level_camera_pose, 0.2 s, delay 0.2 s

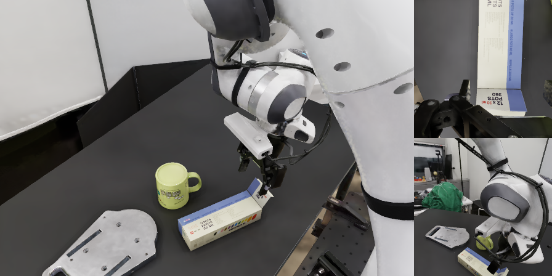R 111 735 652, -25 96 -15, -49 1 87, 86. Camera 851, 0 67 74, 100 0 0
R528684413475596485451501587086

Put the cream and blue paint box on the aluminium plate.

R515686406489599494453500588088
